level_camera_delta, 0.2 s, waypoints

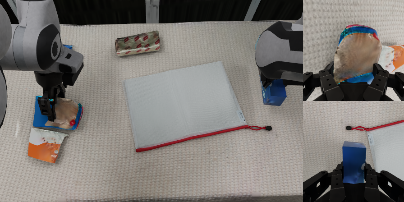R 327 694 369, -1 100 0, -100 -1 2, 34. L -273 792 335, -5 91 -42, -12 -42 -90, 68. Camera 824, 0 91 41, 100 0 0

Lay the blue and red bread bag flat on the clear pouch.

R500500500500500500466 L500474499500500500499
